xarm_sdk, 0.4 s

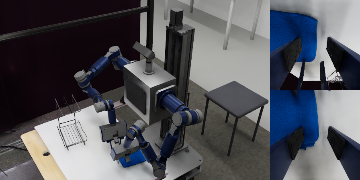R 341 86 42, 4 20 -98, 98 -21 -1, 46. L 351 168 42, -2 -37 -93, 100 -6 0, 46. Base. Head 0 48. Camera 985 1291 1402, -45 -69 -56, -84 54 0
right.set_servo_cartesian([341.3, 85.9, 41.8, -179.6, -11.7, 77.8])
right.set_gripper_position(450)
left.set_servo_cartesian([350.7, 168.1, 41.5, -180.0, 22.0, 86.6])
left.set_gripper_position(454)
base.move(0.0, 0.0, 0.0)
head.move(0.0, 47.9)

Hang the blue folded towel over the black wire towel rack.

right.set_servo_cartesian([343.2, 85.2, 34.5, -179.6, -11.7, 78.5])
right.set_gripper_position(459)
left.set_servo_cartesian([352.3, 167.3, 35.8, -180.1, 21.9, 86.9])
left.set_gripper_position(460)
head.move(0.0, 47.8)
